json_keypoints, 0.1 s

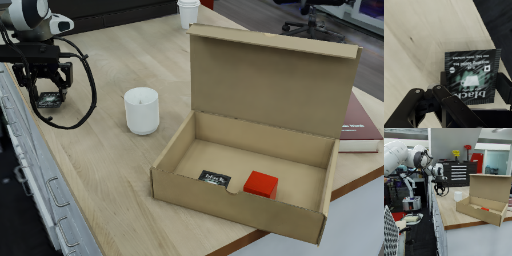R 525 564 33, -1 0 -100, -74 67 0, 65. Camera 196 -361 590, 54 61 -58, 75 -66 0
{"arm": {"points": [526.0, 564.2, 152.5, 556.1, 535.0, 32.4, 493.7, 592.2, 32.7]}}

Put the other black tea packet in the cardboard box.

{"arm": {"points": [527.5, 565.7, 154.8, 542.9, 549.9, 34.7, 510.0, 580.2, 34.9]}}
